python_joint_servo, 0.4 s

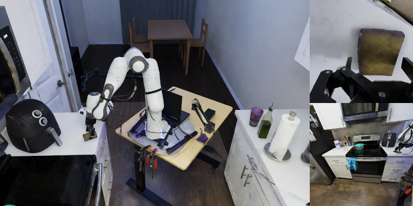R joints -43 6 2 -151 27 171 -39, 354 -331 17, 22 -11 -97, 45 89 0, 88. Camera 1107 802 1160, -67 -48 -56, -58 81 0
arm.servo_j([-0.749, 0.096, 0.043, -2.637, 0.465, 2.980, -0.678])
arm.gripper.move(0.088)

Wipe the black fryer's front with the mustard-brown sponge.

arm.servo_j([-0.737, 0.114, 0.047, -2.635, 0.525, 3.009, -0.714])
arm.gripper.move(0.044)
